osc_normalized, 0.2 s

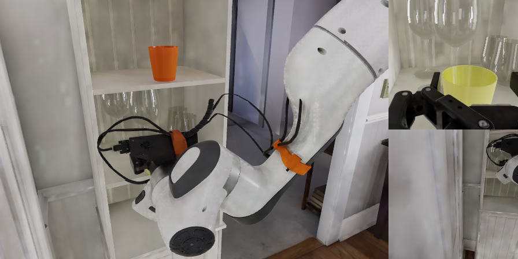R 573 200 340, 90 -43 3, -43 -90 1, 89. Camera 23 559 631, 70 -62 -35, -66 -75 0

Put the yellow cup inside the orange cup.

[0.038, -0.016, 0.003, -0.003, 0.001, 0.005, -1.00]
